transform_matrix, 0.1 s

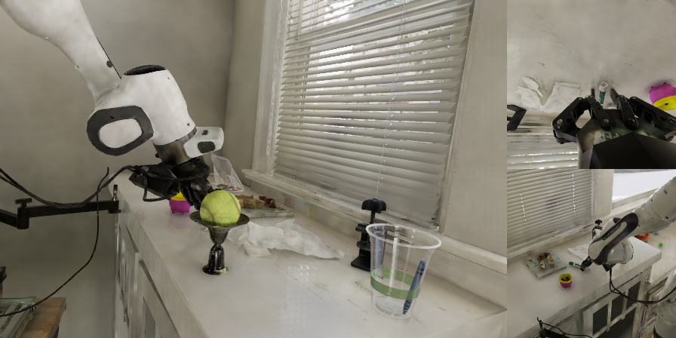R 454 136 21, 46 24 -86, -47 88 0, 42. Camera 317 -591 241, 29 95 -13, 96 -28 9
matrix: -0.757 -0.468 0.456 0.454 -0.402 0.884 0.240 0.136 -0.516 -0.002 -0.857 0.021; gripper: 0.042

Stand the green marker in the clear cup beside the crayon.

gripper: 0.038
